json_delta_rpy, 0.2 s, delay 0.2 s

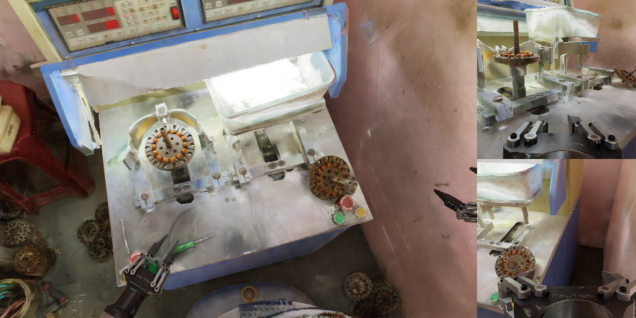R 298 -436 189, 75 33 -57, 38 -92 -3, 101. L 265 179 50, 80 -56 -21, -58 -82 0, 30. Camera 120 35 845, 39 -5 -92, -12 -99 0

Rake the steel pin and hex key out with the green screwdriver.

{"left": {"position": {"x": -0.4, "y": 0.7, "z": -1.5}, "rotation": {"roll": 1.9, "pitch": 3.0, "yaw": -3.0}, "grip": 0.28}}
